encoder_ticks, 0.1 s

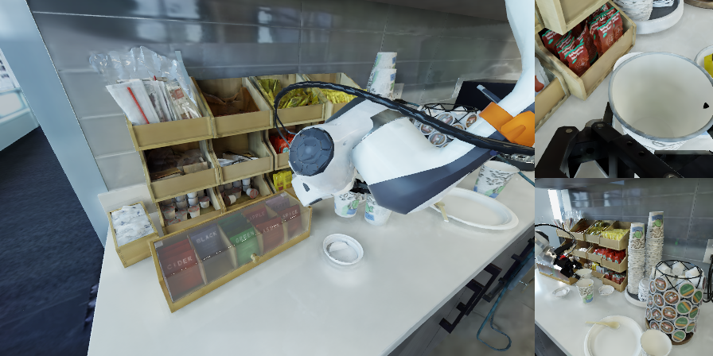R joints 16 24 -1 -117 -63 114 -44, 586 -36 112, 15 -80 -57, -98 -19 1, 80. Camera 378 476 418, 63 -62 -47, -71 -71 -2
2230,2322,2036,721,1326,3351,1547,80

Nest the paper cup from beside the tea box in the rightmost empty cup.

2230,2317,2036,719,1327,3351,1544,80
